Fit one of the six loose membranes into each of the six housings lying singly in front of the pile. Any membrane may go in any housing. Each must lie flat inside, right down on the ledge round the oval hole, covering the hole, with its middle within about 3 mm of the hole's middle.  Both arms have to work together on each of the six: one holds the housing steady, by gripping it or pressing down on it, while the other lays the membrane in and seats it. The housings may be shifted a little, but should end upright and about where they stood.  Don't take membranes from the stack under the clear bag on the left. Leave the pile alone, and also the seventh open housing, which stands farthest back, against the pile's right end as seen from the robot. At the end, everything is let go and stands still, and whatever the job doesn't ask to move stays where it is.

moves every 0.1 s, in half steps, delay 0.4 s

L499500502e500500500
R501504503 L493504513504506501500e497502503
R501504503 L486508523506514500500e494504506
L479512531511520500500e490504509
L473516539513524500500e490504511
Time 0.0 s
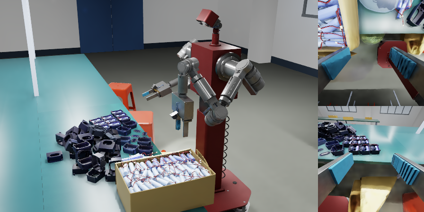C520 R473683789412534468465498594075e602650832 L521663602500600500467500594075e560633586

L471518547515528501500e486506514
L468518555516532502500e485506518
L463520563518536504500e482506521
L458522570519540507500e481506523
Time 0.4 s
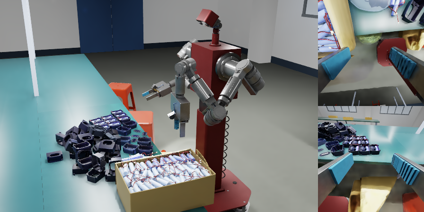C520 R473682789412534468465498594075e602650832 L518665607501600505477495597075e558634587

L458524572519540507500e480506527
L456524576521542507500e477506528
L456524582522544510500e477504530
L456524584521544512500e479504531
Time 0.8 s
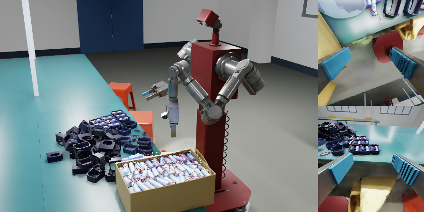C520 R473682789412534468465498594075e602650832 L511669618502599516502484599075e555635591

L456526584521544514500e478504533
L457526585520542516500e479504535
L457526585519542517500e479504535
L457526585518542521500e479502535
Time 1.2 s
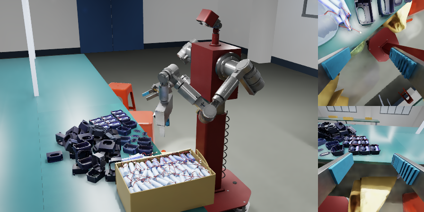C520 R473682789412534468465498594075e602650832 L502674634504595530535471589075e550636597

L461526582518540521500e481502536
L464524578516538521500e480502538
L465524575514536522500e483500536
L467524571513534524500e484500535
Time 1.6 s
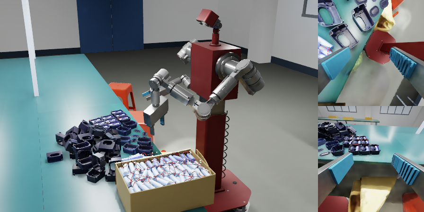C520 R473682789412534468465498594075e602650832 L492680651504591542565466568075e545636605

L470524566511532523500e486500533
L472524562509530522500e486498533
L474522556507528522500e487498531
L476520549507526522500e490498528
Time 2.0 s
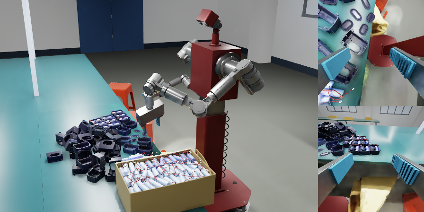C520 R473682789412534468465498594075e602650832 L485686667503587550586472543075e541636612

L478518543506522519500e491498525
L482516538505518517500e493498521
L486512533503516516500e494498517
L489510526502512511500e495498515
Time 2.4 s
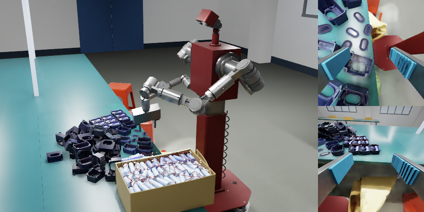C520 R473682789412534468465498594075e602650832 L479691679501584554597485520075e539635619

L491506518501508509500e496498511
L493502513502506505500e498500506
L497500508e499500504
L499500504
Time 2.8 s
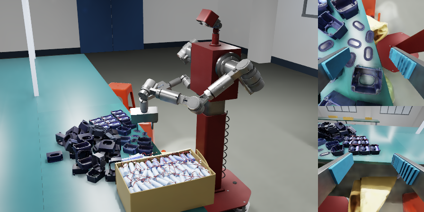C520 R473682789412534468465498594075e602650832 L476694685499583556600497507075e537635623

hold
hold
L499498504
hold
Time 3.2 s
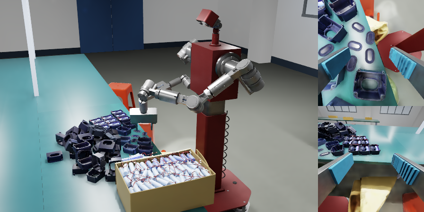C520 R473682789412534468465498594075e602650832 L475695687499583556600499503075e537634625

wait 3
R498502487500496500460 L499510502500498500468
R498506476500494500460 L501522504500498500468
R497506471500494500460 L501528504500500500487
R498502482500496500461e482508521 L501520503
R496502482500494500477e476508532 L501512503
R496504475504490501500 L499512502
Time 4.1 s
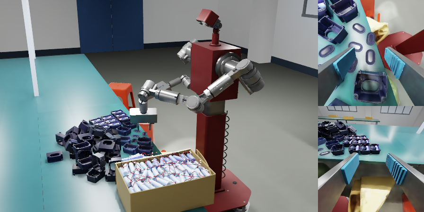C520 R473683788412535467464498593046e602651833 L475696688498582557600500504051e537635625

R497504473502492501500 L499512502
R497504473501492498500 L499508502e498494493
R495504471501492498500e468514525 Le497492490
R495504473500492500500
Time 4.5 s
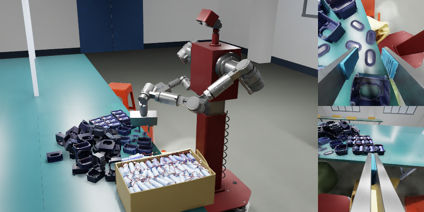C520 R472684783414535463460498591000e598653836 L475700688498582557600500504043e537636626

R495502473500492500500
R495502473500492500500
R497504473500492500500
R497504473500492500500 L500498500
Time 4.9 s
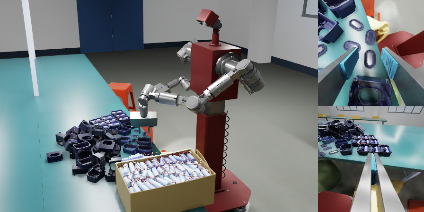C520 R471685778416535458454498589000e592656840 L475701689499582557600499503043e537635626

R495504471500492500500
R495504473500492500500 L501498498
R497504473500492500500e462512518
R497504473502492501500e462512518
